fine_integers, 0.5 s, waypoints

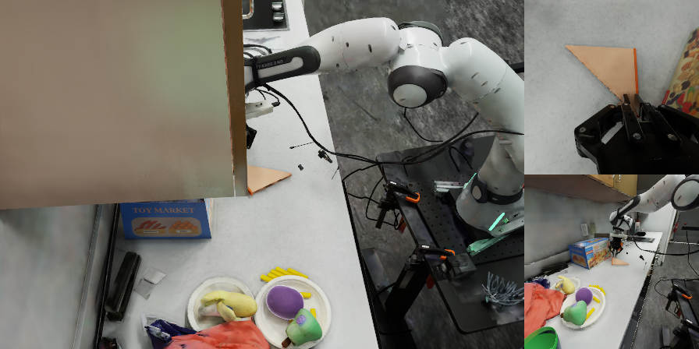R 664 -250 29, 0 47 -88, 94 31 17, 16. Camera 793 631 1064, -14 -61 -78, -98 21 1
66437,-24962,2928,-16013,-23029,-5839,1558

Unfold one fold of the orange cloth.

65481,-25635,3916,-19734,-22111,-5317,0
